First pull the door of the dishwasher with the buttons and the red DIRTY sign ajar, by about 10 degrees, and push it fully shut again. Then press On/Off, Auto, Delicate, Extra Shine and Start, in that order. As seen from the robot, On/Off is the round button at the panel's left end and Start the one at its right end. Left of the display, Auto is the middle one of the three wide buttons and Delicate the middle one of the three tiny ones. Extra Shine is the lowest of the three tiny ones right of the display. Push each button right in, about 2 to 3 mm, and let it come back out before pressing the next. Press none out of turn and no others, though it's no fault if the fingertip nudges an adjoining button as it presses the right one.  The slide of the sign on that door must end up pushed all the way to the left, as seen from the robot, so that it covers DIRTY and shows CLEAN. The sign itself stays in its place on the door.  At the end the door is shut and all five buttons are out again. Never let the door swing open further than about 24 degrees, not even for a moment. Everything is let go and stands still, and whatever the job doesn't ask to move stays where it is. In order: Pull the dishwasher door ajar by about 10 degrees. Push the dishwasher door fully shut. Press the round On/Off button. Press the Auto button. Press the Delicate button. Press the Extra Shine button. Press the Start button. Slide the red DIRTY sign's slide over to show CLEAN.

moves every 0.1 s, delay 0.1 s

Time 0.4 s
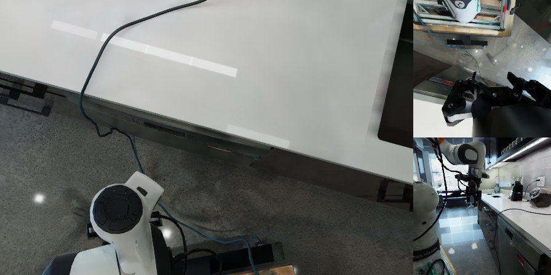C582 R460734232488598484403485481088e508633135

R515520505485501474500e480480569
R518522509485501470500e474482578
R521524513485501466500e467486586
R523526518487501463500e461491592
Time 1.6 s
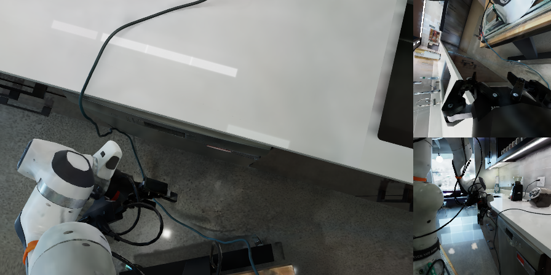C582 R481759247581554476441577476088e476637197

R498534559519482456500e427581560
R491536558522478459500e429588549
R484538555524475462500e433593538
R477540551526473466500e438597527
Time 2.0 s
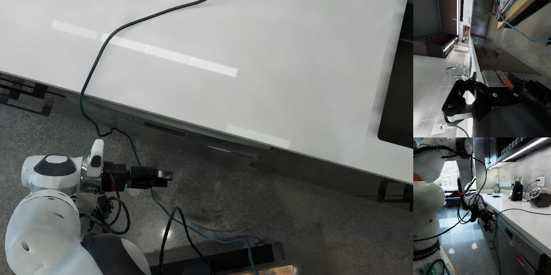C582 R482770263598519501482597485088e457656213

R472541546526471470500e444598518
R468541540526470474500e451598509
R466541534525469477500e458595502
R465541528524469481500e466591496
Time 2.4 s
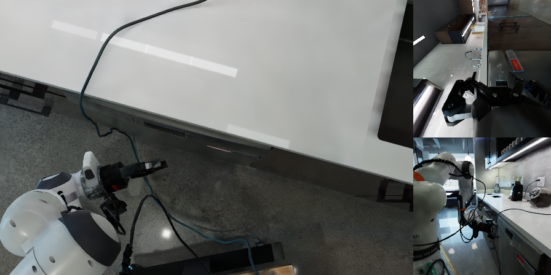C582 R476783274594488532510599508088e442681219

R465540521523470485500e472586491
R467537516521471488500e479579488
R469533511518473491500e484570486
R472528507516476493500e488560485
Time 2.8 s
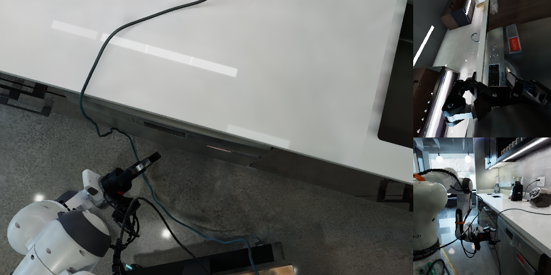C582 R468795280577468555517593531088e434703217

R476523505513480494500e492550486
R480516503511485496500e495540488
R485509503508489497500e497528491
R489503503506494498500e498517494
